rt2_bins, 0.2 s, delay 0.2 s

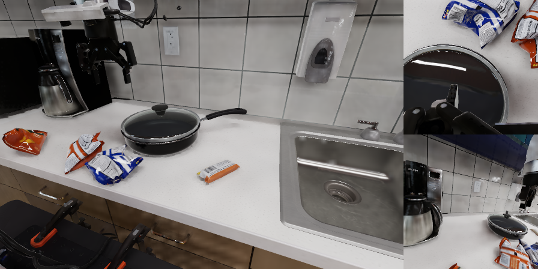R 436 96 227, -5 -6 -100, -22 98 -4, 88. Camera 9 -328 361, 83 31 -47, 35 -94 0

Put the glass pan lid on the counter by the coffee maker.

0 146 120 116 130 127 142 0
